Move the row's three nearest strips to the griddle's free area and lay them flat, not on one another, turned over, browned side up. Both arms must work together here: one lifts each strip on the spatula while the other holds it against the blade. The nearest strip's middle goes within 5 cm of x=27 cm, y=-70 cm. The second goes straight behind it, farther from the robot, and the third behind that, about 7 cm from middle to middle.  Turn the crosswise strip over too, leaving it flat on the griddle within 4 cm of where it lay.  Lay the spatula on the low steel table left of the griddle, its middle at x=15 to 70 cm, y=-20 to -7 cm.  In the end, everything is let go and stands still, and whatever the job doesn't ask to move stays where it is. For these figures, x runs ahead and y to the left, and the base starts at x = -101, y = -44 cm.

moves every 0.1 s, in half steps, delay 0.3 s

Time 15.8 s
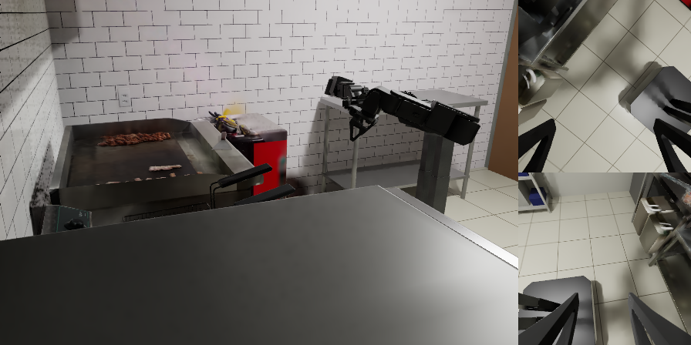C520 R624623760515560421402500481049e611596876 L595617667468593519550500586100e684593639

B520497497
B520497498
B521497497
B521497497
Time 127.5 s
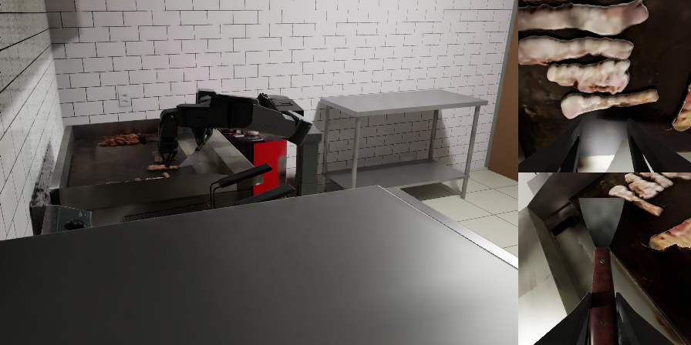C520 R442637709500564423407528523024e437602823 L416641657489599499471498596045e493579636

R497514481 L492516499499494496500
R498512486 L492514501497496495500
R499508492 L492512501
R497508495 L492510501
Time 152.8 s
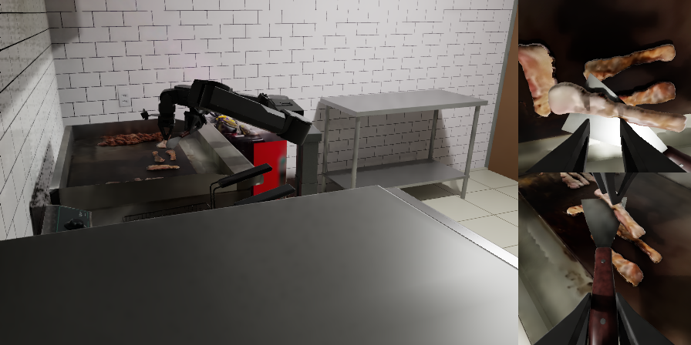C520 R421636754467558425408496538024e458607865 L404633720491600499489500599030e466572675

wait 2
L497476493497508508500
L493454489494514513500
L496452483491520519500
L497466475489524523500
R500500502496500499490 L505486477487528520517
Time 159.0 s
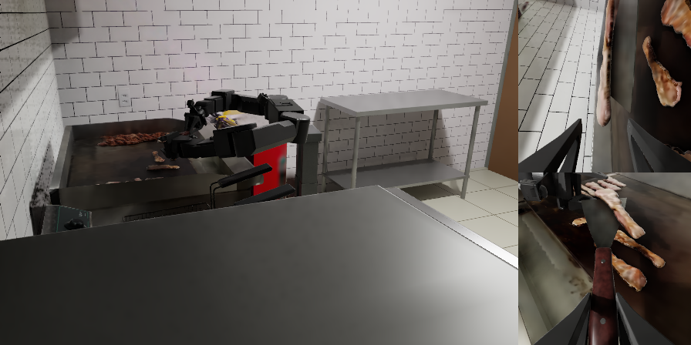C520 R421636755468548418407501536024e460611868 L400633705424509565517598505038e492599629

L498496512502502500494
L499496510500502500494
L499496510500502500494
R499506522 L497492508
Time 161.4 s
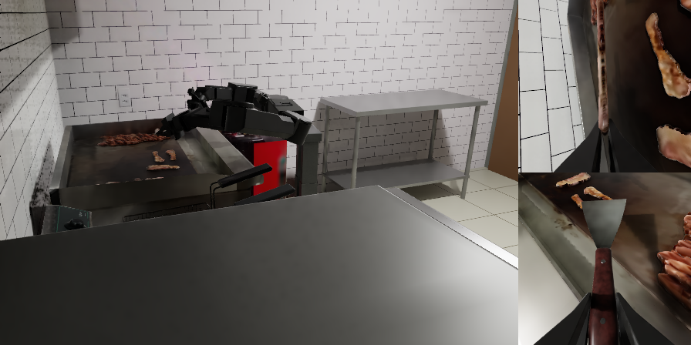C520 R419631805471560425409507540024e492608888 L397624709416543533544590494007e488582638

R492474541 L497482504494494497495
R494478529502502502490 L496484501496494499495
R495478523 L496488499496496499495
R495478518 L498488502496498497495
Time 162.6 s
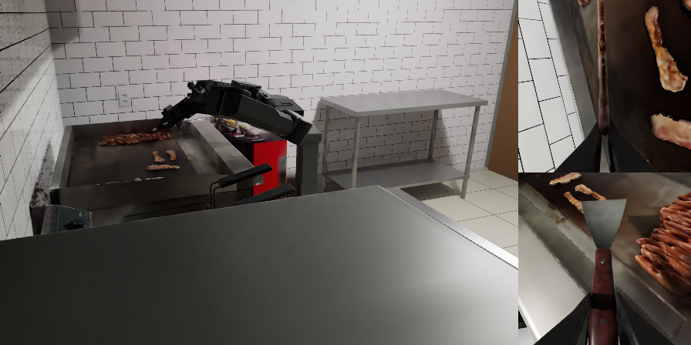C520 R418625818471562427410507542024e497607890 L397619711419557515557582493007e485572646

L499496496
L499494496
L499496496
L498494498
L500496498
hold
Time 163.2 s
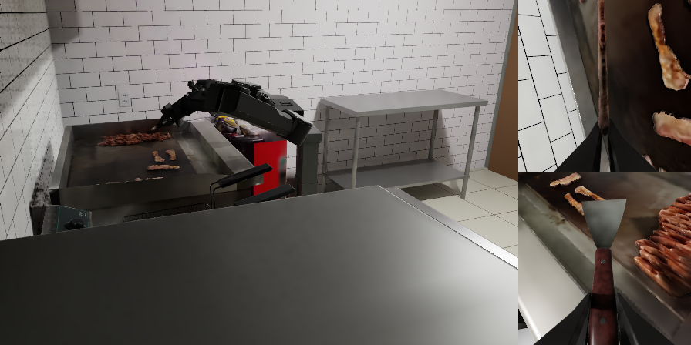C520 R418625818470561427409506542024e497607890 L397618711419558513557582492007e485571648

hold
hold
hold
L500500500461528507495
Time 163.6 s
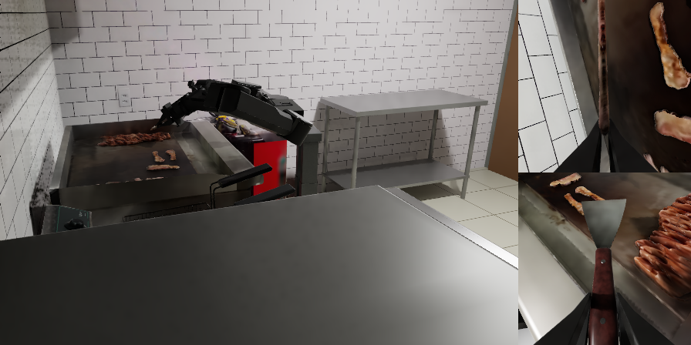C520 R418625818470561427409506542024e497607890 L396617711419557513557582492006e485570648

R500500500 L500500500423556513495
L497496504415560512495
L499496504413560512495e498474530
L503504505413560512495e497482524
L510508516418562511495
L520518519410564507495
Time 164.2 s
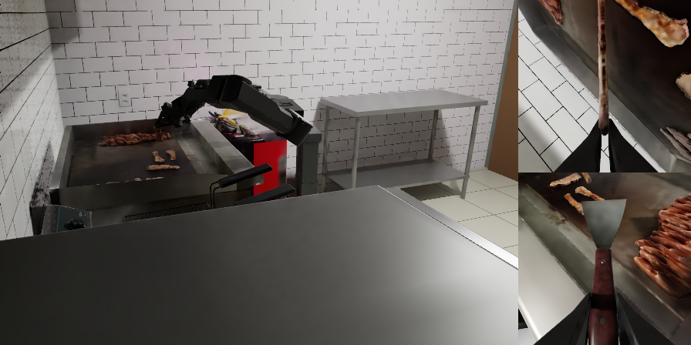C520 R418624818470561427409506542024e497607890 L395617709418556513534564431006e487563654

L520518517410564507495e508470531
L517520506410562507494e507480519
L517526506414560506494
L515524496410560507494
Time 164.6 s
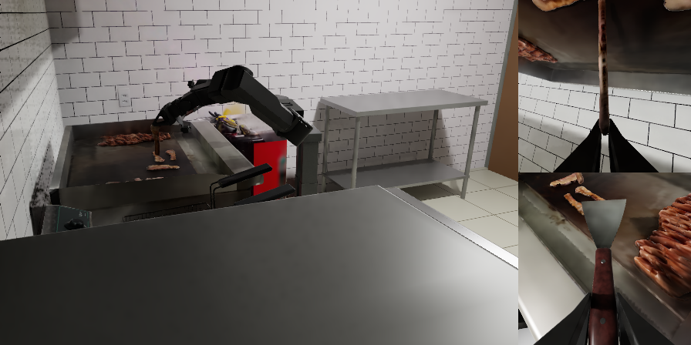C520 R418624818470561427409506542024e497607890 L394614710417554512489505401007e488557660

L511512506410562509494e502508486
L490518525444530496494
L465522533472498486494
L466506542481500493494e454516536
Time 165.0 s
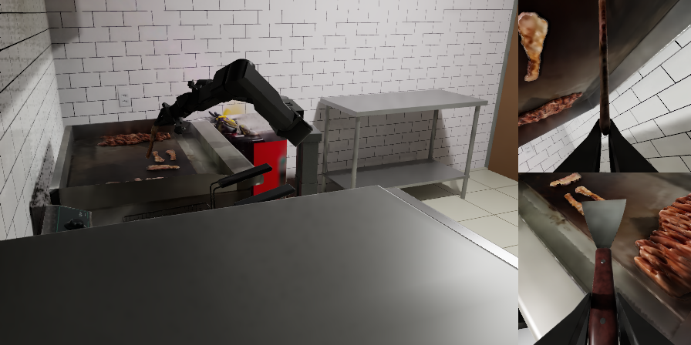C520 R418624818470561427409506542024e497607890 L396616712418556513450440438007e489553665

L469510546481500491494e453526532
L467522536480496485495
L458520542471494488495
L462520555467496487495e445524577
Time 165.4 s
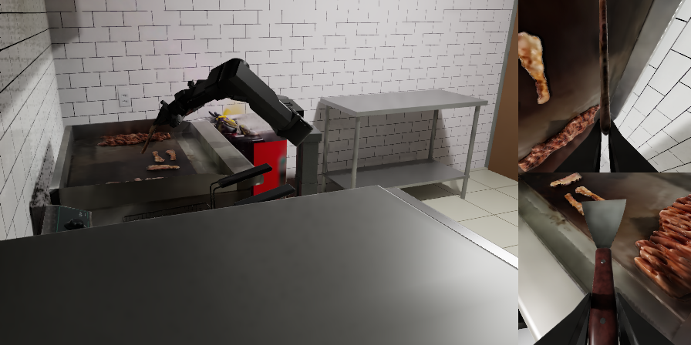C520 R418624818470561427409506542024e497607890 L392618718422563503442430458007e483553673

L468530542468496485495e443540558
L464534539476496484495
L471528536470496486495
L473526534469496488495e458542567
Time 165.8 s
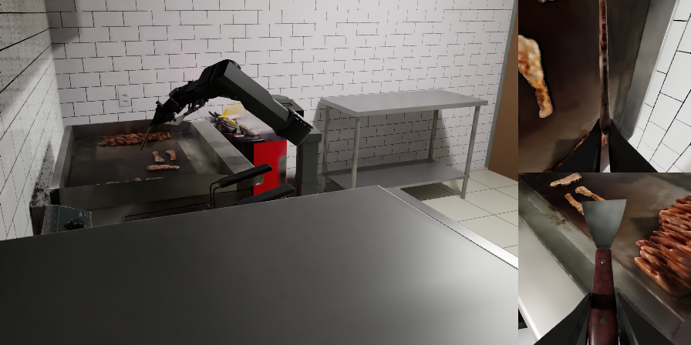C520 R418624818470561427409506542024e497607890 L387622725429569485436428472006e475556686

L476536525470496486495e454554550
L476546523474496484495
L480536523469496488495
L485534522467496487495e467556558
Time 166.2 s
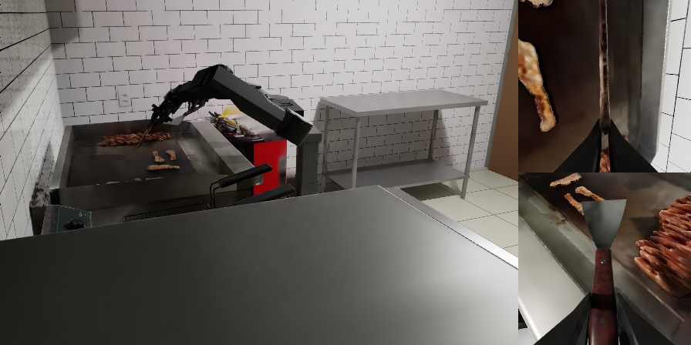C520 R418624818470561427409506542024e497607890 L382626731438570466429431488006e467563699

L484552516479496491495e461570531
L483580522495496491495
L492582515495498495495
L496580514
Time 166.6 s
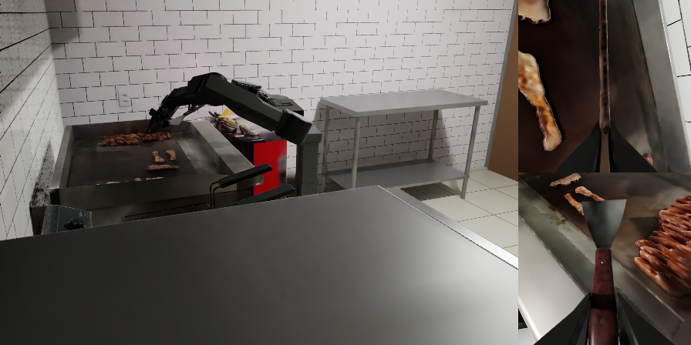C520 R418624818470561427409506542024e497607890 L379633734445566449423436501006e460572710

L500570502e476556484
L504552501e479548479
L507546507507500493495
L501522490
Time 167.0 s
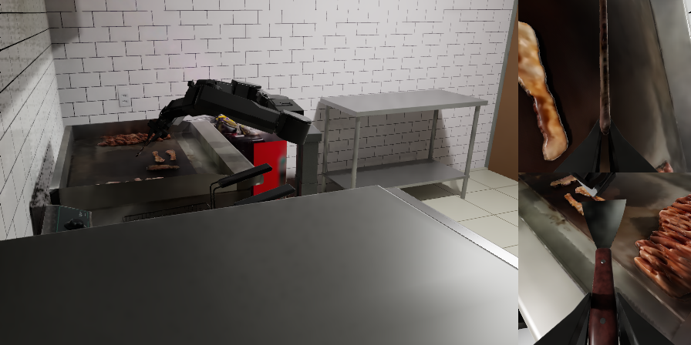C520 R418624818470561427409506542024e497607890 L377646736446564446423437503006e455582713

L498516486
L500514488500498498514
L500512488500498498509
L500512488500498498507
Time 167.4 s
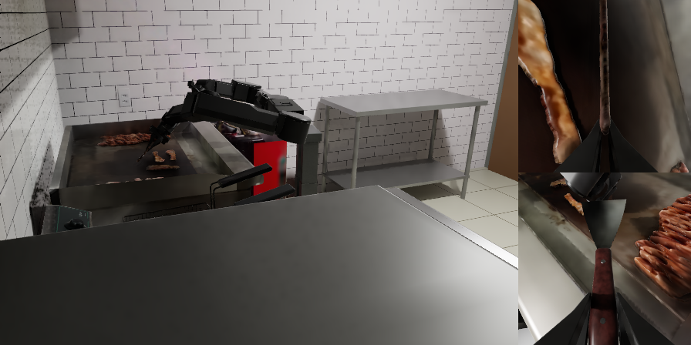C520 R418624818470561427409506542024e497607890 L377652739446565447422438503006e453588713

L500510488
L500512488
L500512488
L501506492500498498513
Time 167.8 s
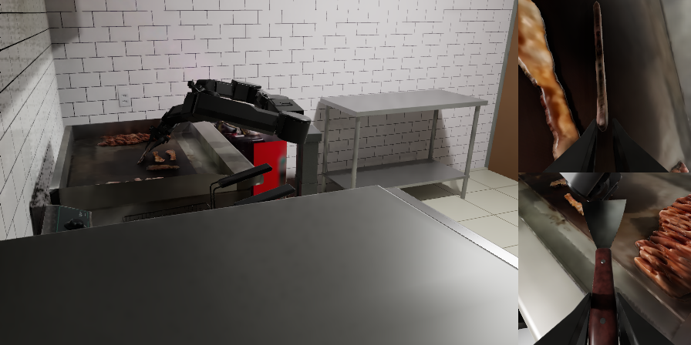C520 R418624818470561427409506542024e497607890 L377652739446565447422438503015e453588712

L505498497500500498513
L513486510500500500518
L521474521502500500512
L534458517514504498514
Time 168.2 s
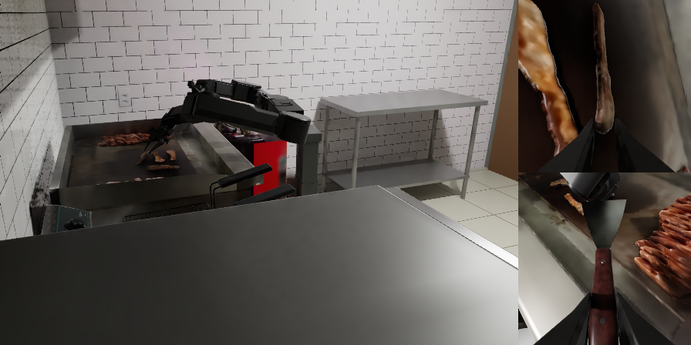C520 R418624818470561427409506542024e497607890 L377653737447566446421438503023e453588712

L539446508525506497508
L543448482533506497504
L544460474537506497500
L555472467535508495500e536450400
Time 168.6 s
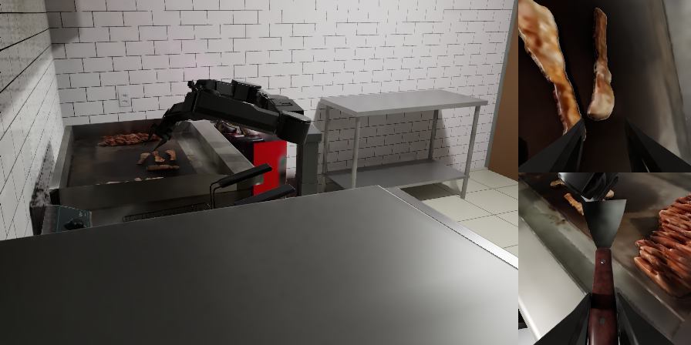C520 R418624818470561427409506542024e497607890 L381648739447568449421438499043e454585708

L560474464535508495500e544452403
L544476472516506498500
L543488468517504496500
L551488471525508495500
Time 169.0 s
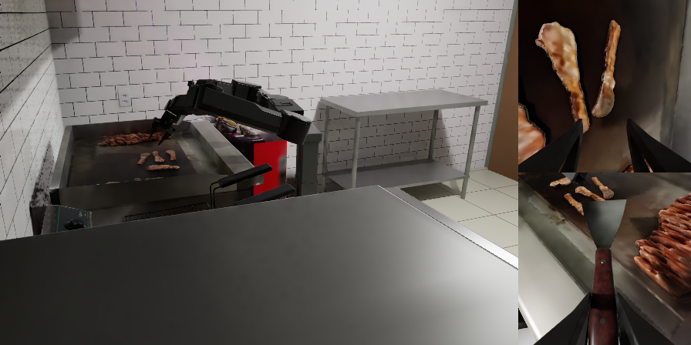C520 R418624818470561427409506542024e497607890 L388640733447580471420442483044e459577689

L556484462525508496500
L549476450523504497500e553484415
L554480459523506497500e554490421
L555480451520506499500
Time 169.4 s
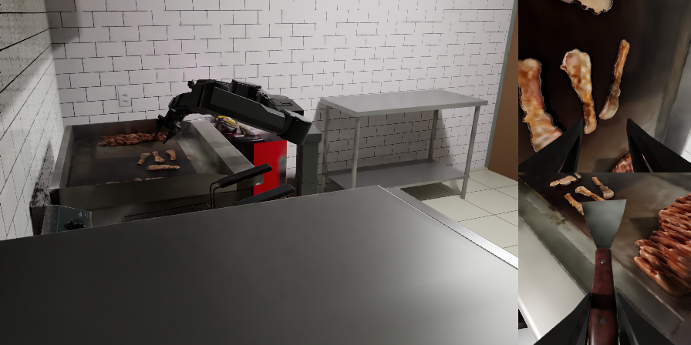C520 R418624818470561427409506542024e497607890 L395637724448584484419446476044e466573673

L541494469514504498500
L540490473514504498500
L548486473518508499500
L552482451520504499500
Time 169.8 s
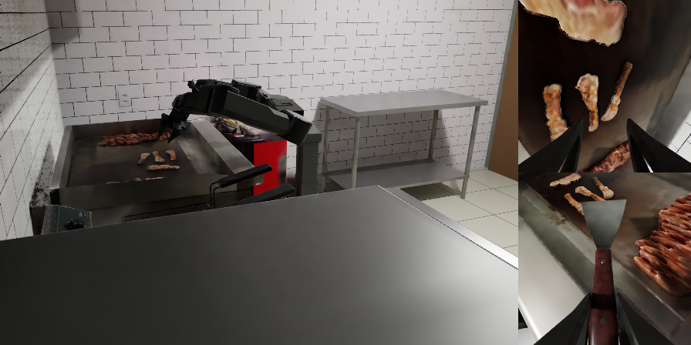C520 R418624818470561427409506542024e497607890 L402633713448586497419450469044e476573656

L538486463512500498500
L533490482508504499500
L534490491510508499500
L531492480510504499500
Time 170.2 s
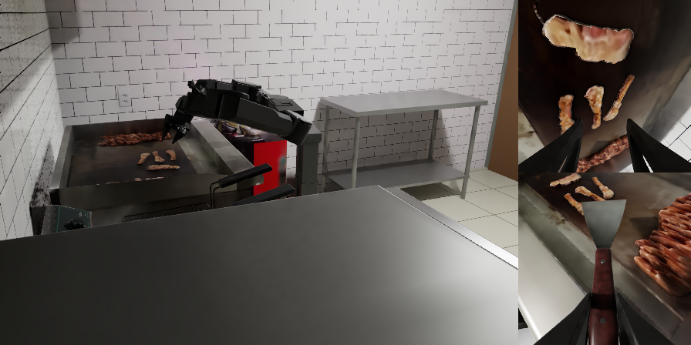C520 R418624818470561427409506542024e497607890 L408632706449586507418454465044e484575646

L525492481508502499500
L523492493506504499500
L523490497506504501500
L519490497506504501500
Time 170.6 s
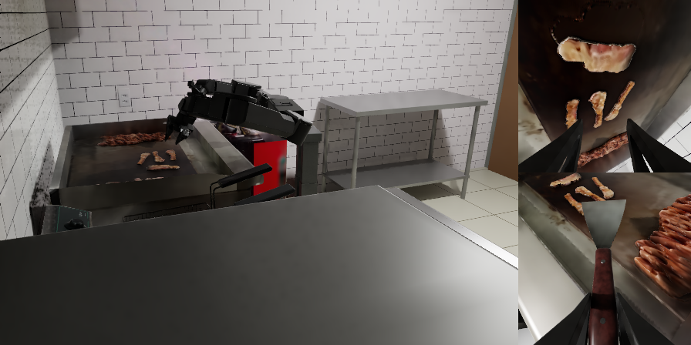C520 R418624818470561427409506542024e497607890 L413631699450585513418457462044e491577638

L518492499504504501500
L518492499504504501500
L520492499504504499500
L516492502
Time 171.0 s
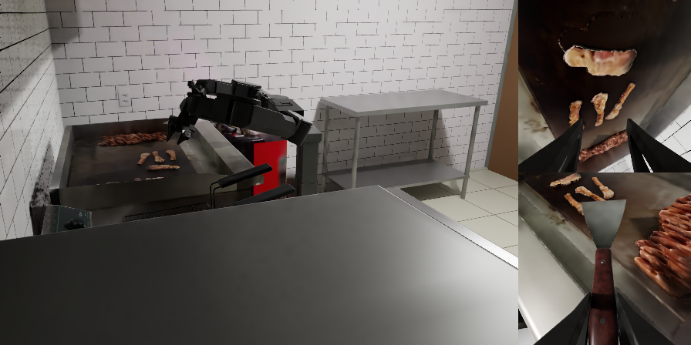C520 R418624818470561427409506542024e497607890 L415630697450585515418458461044e494578636

L511494508
L509494509
L509494509
L509494509
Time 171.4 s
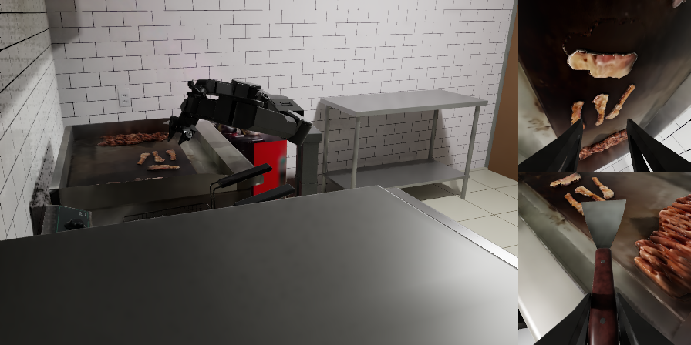C520 R418624818470561427409506542024e497607890 L416630695450585517418460460044e497579634

L509494509
L507496507
L505498505
hold
hold
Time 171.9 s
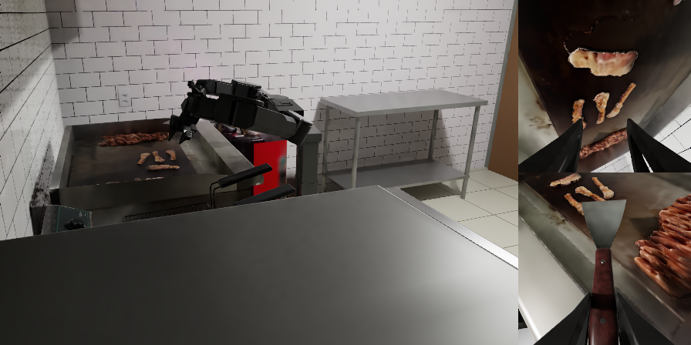C520 R418624818470561427409506542024e497607890 L417629695450585518417460461044e497579634

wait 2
B497504505
B494508509
B491512513
B488515515
B487516516
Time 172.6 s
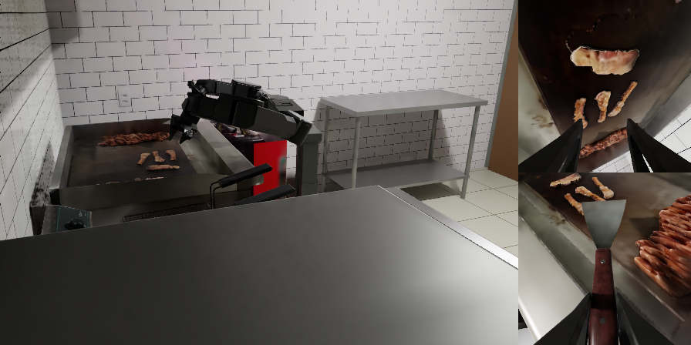C520 R418624818470561427409506542024e497607889 L417629696450585518417460461044e498579633

B486516516
B487515515
B487515515
B487515515
